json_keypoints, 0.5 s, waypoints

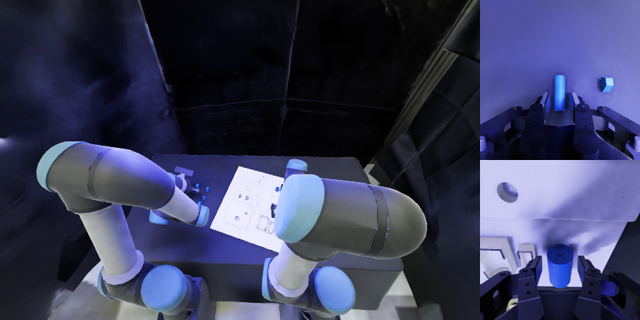R 274 -156 38, -46 14 -88, -29 -96 0, 45. L 466 275 33, 46 -16 -88, -32 -95 0, 27. Camera -120 5 932, 65 3 -76, 2 -100 -2
{"right": {"points": [329.2, -173.0, 142.6, 283.1, -125.3, 37.5, 264.4, -187.3, 37.5]}, "left": {"points": [411.0, 293.6, 137.8, 458.3, 252.7, 32.7, 473.5, 297.1, 32.8]}}

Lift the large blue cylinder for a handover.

{"right": {"points": [328.4, -172.9, 146.9, 276.4, -146.4, 41.5, 270.5, -165.8, 41.5]}, "left": {"points": [392.5, 243.9, 193.7, 414.3, 180.7, 88.5, 458.1, 231.3, 88.5]}}
